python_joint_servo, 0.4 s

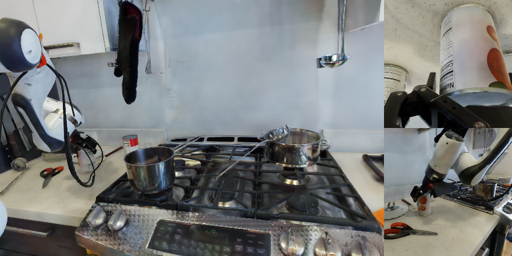R joints 19 15 23 -121 -69 164 77, 468 -501 79, 26 -56 -79, 91 41 0, 88. Camera -563 1 428, 61 -75 -26, -79 -61 -8
arm.servo_j([0.326, 0.259, 0.401, -2.116, -1.206, 2.868, 1.338])
arm.gripper.move(0.088)

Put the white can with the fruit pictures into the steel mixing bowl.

arm.servo_j([0.325, 0.255, 0.401, -2.123, -1.204, 2.869, 1.337])
